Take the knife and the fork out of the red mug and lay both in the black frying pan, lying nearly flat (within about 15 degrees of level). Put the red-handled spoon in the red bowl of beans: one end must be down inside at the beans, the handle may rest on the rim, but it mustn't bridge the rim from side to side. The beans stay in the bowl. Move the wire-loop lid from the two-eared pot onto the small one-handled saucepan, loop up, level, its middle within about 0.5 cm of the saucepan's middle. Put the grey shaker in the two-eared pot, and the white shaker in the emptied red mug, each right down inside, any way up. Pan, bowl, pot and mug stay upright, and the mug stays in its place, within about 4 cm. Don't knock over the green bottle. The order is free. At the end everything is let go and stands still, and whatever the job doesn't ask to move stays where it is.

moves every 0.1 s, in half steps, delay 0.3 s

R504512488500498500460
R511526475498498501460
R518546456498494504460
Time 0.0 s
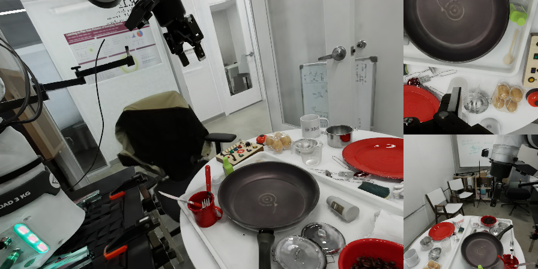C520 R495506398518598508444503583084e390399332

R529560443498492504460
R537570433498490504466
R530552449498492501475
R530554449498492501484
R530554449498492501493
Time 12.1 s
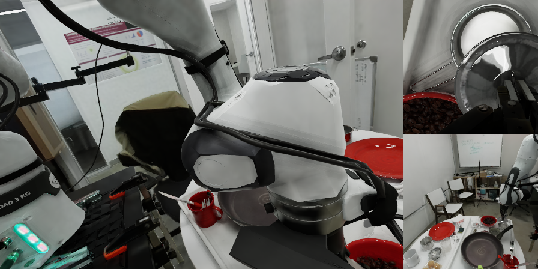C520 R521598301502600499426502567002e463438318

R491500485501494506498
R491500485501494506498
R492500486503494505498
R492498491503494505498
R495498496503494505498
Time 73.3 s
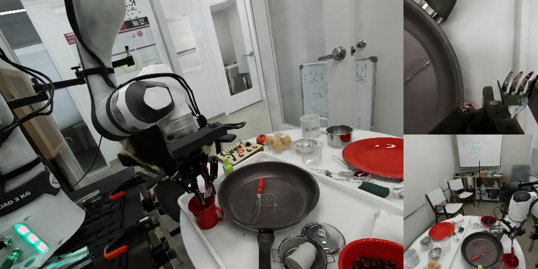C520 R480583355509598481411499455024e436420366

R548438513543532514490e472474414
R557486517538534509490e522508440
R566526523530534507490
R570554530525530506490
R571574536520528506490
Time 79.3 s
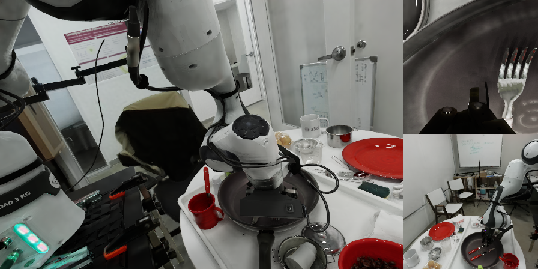C520 R524620371512594531406500535044e475464325

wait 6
R498484497
R497468495
R494432490
R489400486
R475370489
R464350494499498503500
R448338503
R438336509496498505500
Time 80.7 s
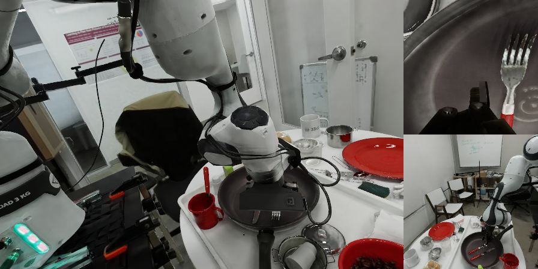C520 R525613370513594530406501535044e473457325

R424346518496498505500
R415358521493498504500
R408386525493498504500
R403410528494498501500
R411432526
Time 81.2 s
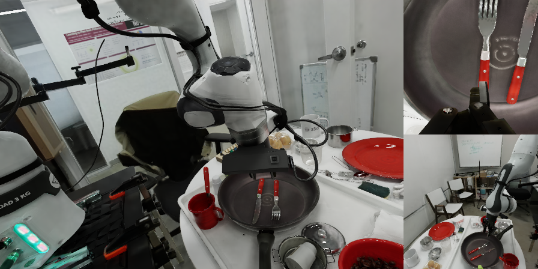C520 R519587372511595530406500533044e462434328

R411452526496500500500
R412464525
R413470527495500499500
R440478517495502496500
R443478518494502494500
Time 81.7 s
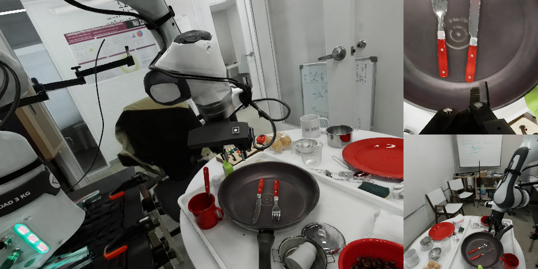C520 R503574379507596528405498531044e448419334

R448480518494502494500
R445480521496502493500
R455480518496502493500e475484508
R463482516496502493500
R472482508496502493500
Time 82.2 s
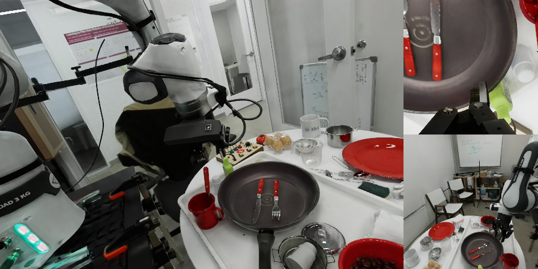C520 R489571384505596527405497530044e443415337

R480484505498502492500
R486484504499502494500
R490486503499502494500
R496486500499502494500
R497486502498502492500
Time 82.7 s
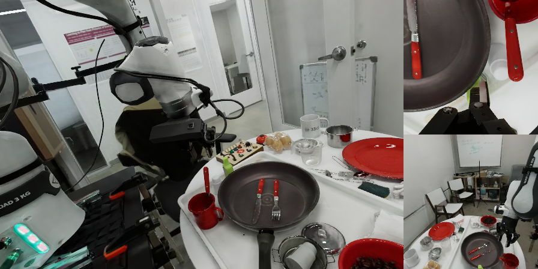C520 R480570388505597526404497529044e440413338

R495486503498502492500
R495486503498502492500
R499488503499502494500
R504488500499502494500
R511488498499504494500
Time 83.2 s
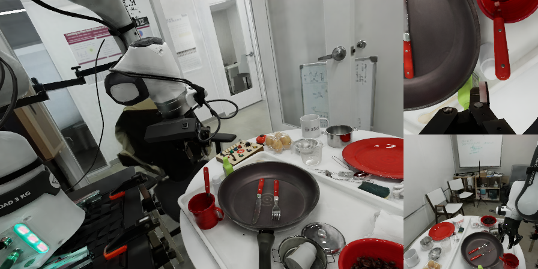C520 R477569389504597525404497529044e439412339

R511488498499504494500
R511490498499504494500
R511490498499502494500
R509490499499502494500
R505494501
R503496501
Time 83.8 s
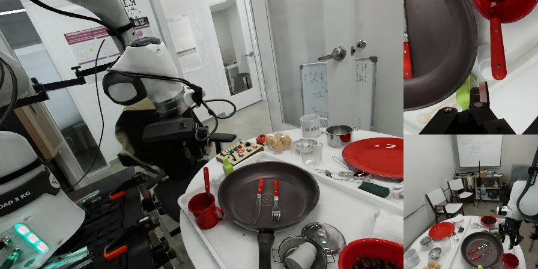C520 R476569389505597525405497530044e438412339

hold
hold
hold
hold
R500516504
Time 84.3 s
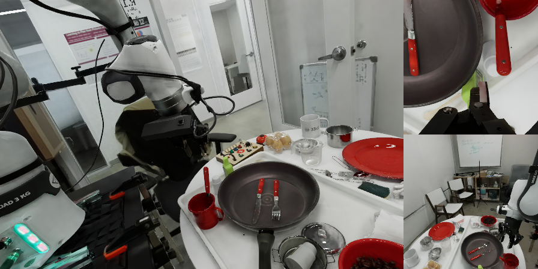C520 R477568389508597524405500531044e437411340

R501530509500498500500
R500558519
R499584526501496502500
R502590531
R508594533505498504500
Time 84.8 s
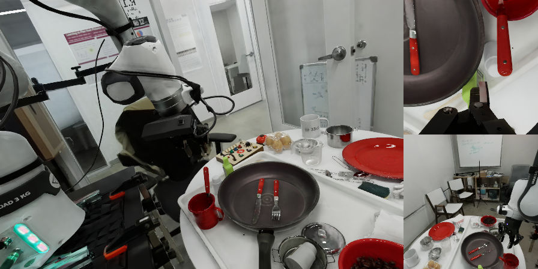C520 R477568389509597524404501529044e439412340

R513590529505500504500
R516580526
R514570524
R513558522
R512550521
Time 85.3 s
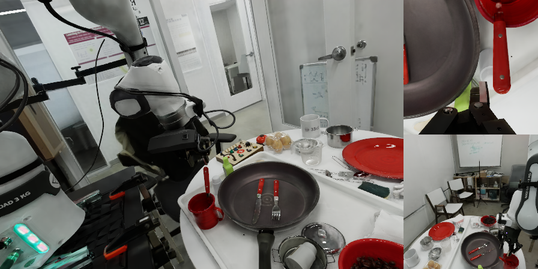C520 R476579392508597523404501528044e451422342

R513544518
R512542516
R511538514
R510538513
R510538513
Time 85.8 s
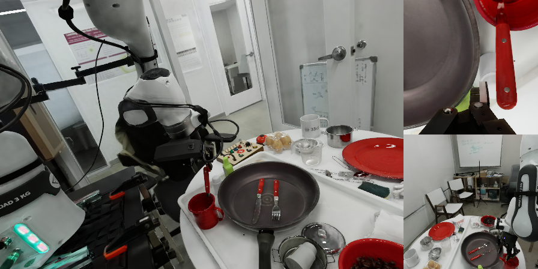C520 R477586395507597524404500529044e458430342

R509532511
R508528509
R508524509
R509520506
R509518506
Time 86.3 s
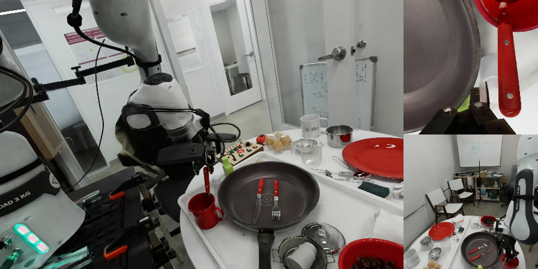C520 R477589395507597524404500529044e461434343

R509518506
R506518506
R503514505
R500508504
hold
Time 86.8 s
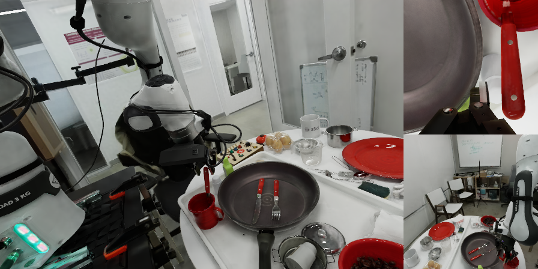C520 R478591396507597524404500528044e462435343

hold
R500494500
R500494500
R500494500
R499494498
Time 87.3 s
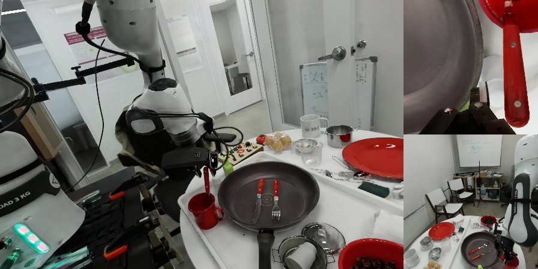C520 R478593397507597525404500528044e464437343

R499494498
R499494498
R499494498
R499496498
R499496498
R497496499
R496498498
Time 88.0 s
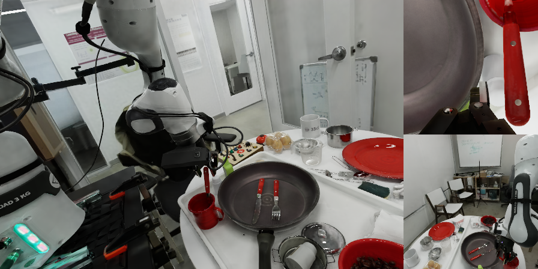C520 R478593397507597525404500529044e463437343

R495498499
R495500499
hold
hold
hold
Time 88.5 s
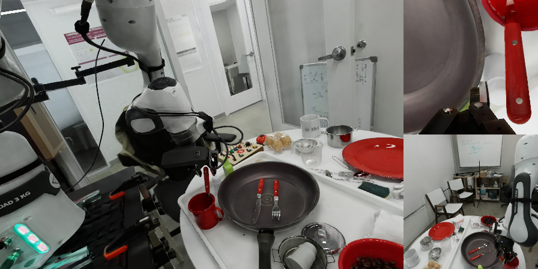C520 R479592396508597525404500528044e463437343

hold
hold
R501500502500498500460
R501500502500498500460
R501500502500498500460
R500500500500500500467
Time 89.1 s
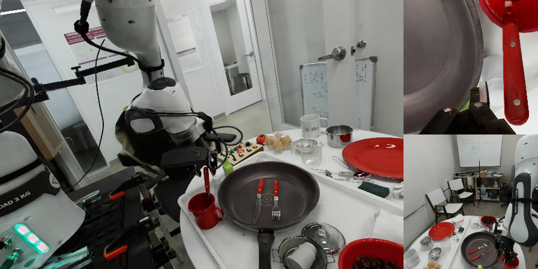C520 R478592396507597524404500528043e463437343

R500500500500500500476
R500500500500500500481
R500500500500500500481
R500500500500500500481
hold
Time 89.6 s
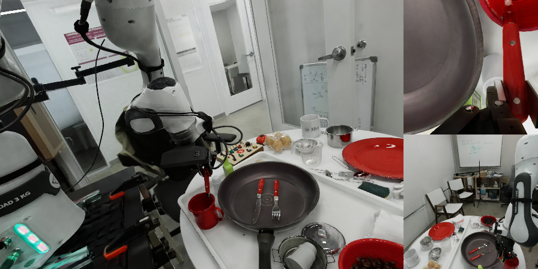C520 R478592397507597524404500528019e463436343

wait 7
R500490500
R500480500
R504454514
R505430527
R505400532
R505378532
R505360516
R506352499497500499490
R522382466490496499490
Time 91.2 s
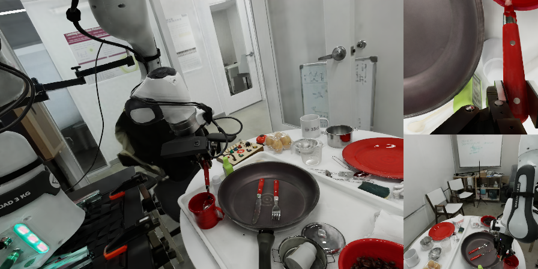C520 R480584400507596525404499527018e455428346

R538414442484492500490
R548466429479490501490
R554508423478488502490
R557538424476488503490
R545542447482490501490
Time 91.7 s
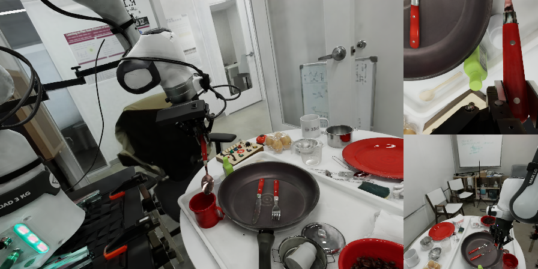C520 R485563400506597522403501523018e431410351

R552548455482490501490
R560552457480488502490
R571558450479486503490
R562552460483488503490
R566554455480488502490
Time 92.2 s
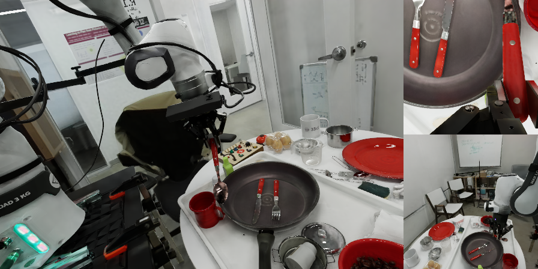C520 R492565387505599510401504515018e430410352

R569558451479486501490
R575560443476484503490
R562554456480488502490
R565556453480486502490
R569558449479484501490
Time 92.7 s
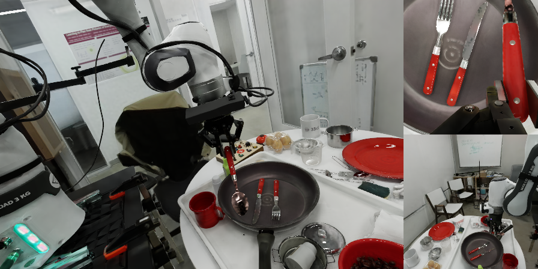C520 R502571378504600499400504507018e437414356

R576560440475482501490
R563554450479484501490
R567556448478484502490e554562528
R568558447478482502490e554566528
R577560437476482503490
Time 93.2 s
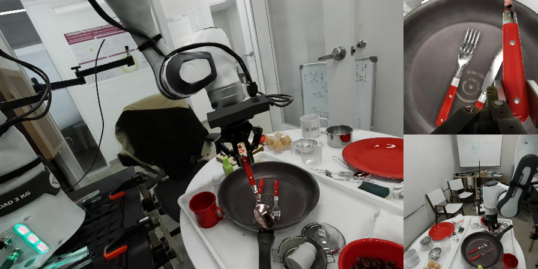C520 R511577369504599488400504499018e443421360

R564554447480486502490
R567558445480486502490
R568562443480484502490
R576566436478482502490
R563558446480484502490
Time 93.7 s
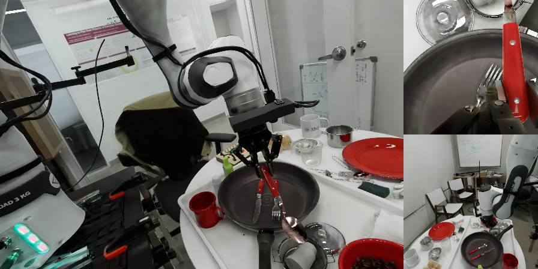C520 R521583360505597477400503491018e449428364

R565564445483486503490
R565568445483486503490
R572572438483486503490
R560564448485488502490
R561570447488490503490
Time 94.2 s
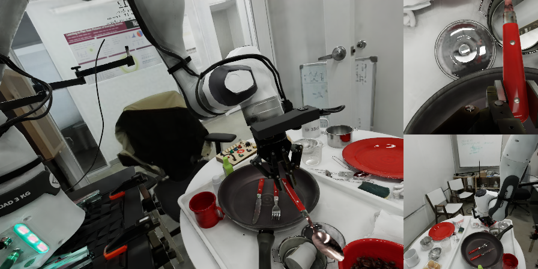C520 R530589351507594468401502485018e455437367

R560572448489490502490
R558572449489490502490
R551566453492492502490
R543560460492492502490
R538556466493492504490
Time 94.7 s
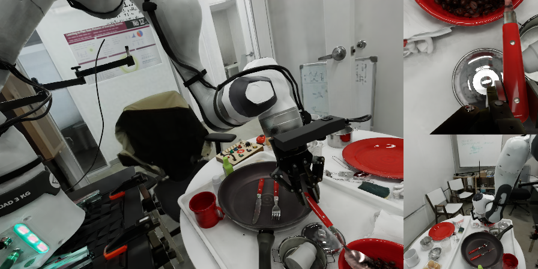C520 R539596342509592462402501481018e461447368

R534550470495494503490
R528546474495494503490
R525544476495494503490
R520542479496494505490
R518542480496494505490
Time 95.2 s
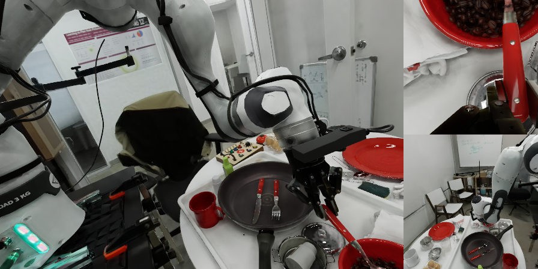C520 R546601337509591459402501480018e465455366

R517542478498494504490
R517542478498494504490
R512538481498494504490
R510536485498494504490
R505532490498494504490
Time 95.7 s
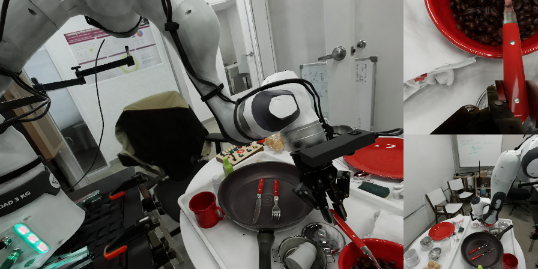C520 R548604335510590458402501480018e466458366

R504530491498494504490
R504530491498494504490
R503530489498494504490
R504528491499494503490
R502520492
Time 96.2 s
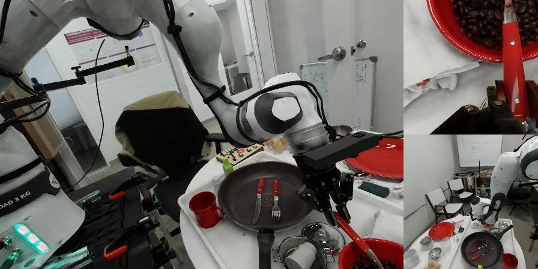C520 R549605334510590457402501480018e467460365

R503512498
R504502502
R504498507
R500496507
R497498507
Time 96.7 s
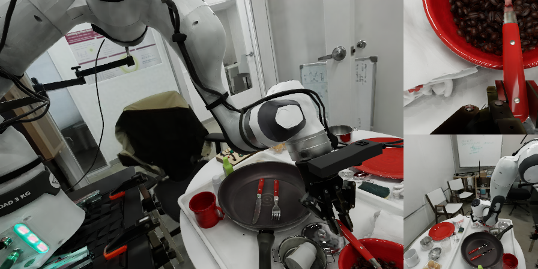C520 R549609332509589456403499478018e468464365

R496498505
R497498502
R498496501
R497496499
R496496500
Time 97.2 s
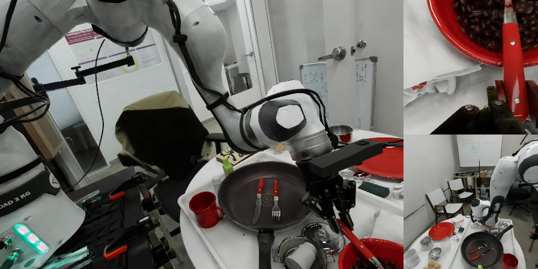C520 R550609332510590457403499477018e468464365

R496496500
R494496501
R494496501
R496496500
R497498499
hold
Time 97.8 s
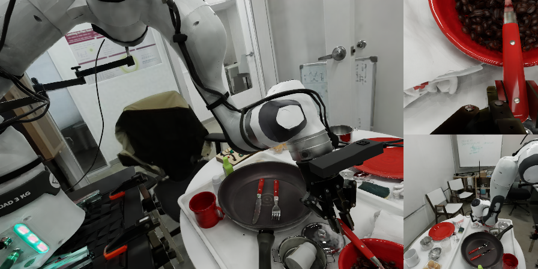C520 R550609333510590457403500477018e468464365

hold
hold
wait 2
R500500500498500501536
R500500500498500501536
R500500500498500501536
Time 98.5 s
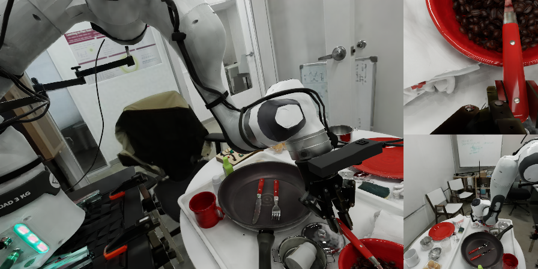C520 R550608333510590457403500477018e468463364

R500500500500500500529
R500500500500500500520
R500500500500500500512
hold
hold
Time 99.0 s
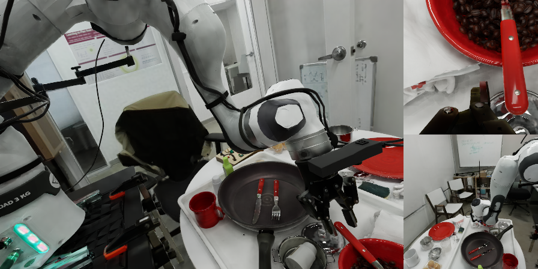C520 R550608333510590457403500477047e468463364

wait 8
R499488505
R498476513
R488444531501502502500
R475416543504504502500
R450392561509508504500
R427378570512512504500
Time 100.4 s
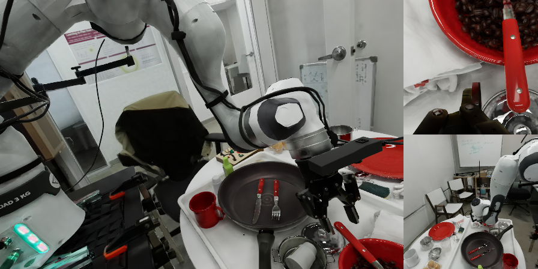C520 R550607333510590458403500477055e468461365

R413394573515514505500
R406416573516516507500
R408440568516516507500
R408466565515516505500
R411482565514518503500
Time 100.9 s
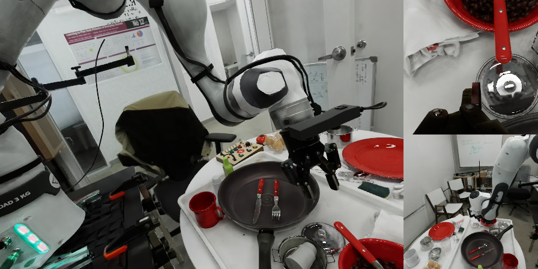C520 R545590345510592463403502478055e461446366

R413492569514518503500
R438496552510514501500
R442498554510514501500
R443498556512514500500
R436500564513516499500
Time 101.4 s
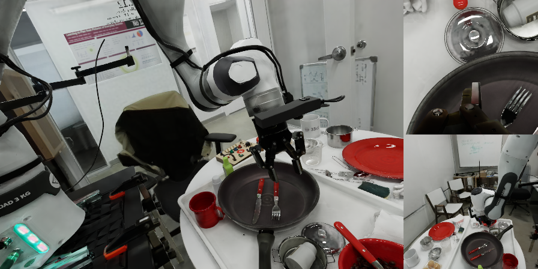C520 R531585358506595470401500483055e454435367

R448500553512514497500
R447500555512514497500
R445500559512514497500
R437500566513516499500
R449498552511514498500e485482498
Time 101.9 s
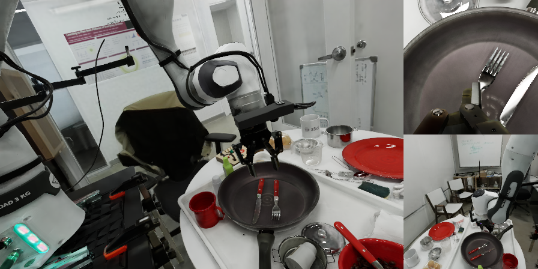C520 R521586369503597475401500487055e450432368

R449498554511514498500e485482498
R447498555513514499500
R441498561513514499500
R453498547511514498500
R451498551512514500500
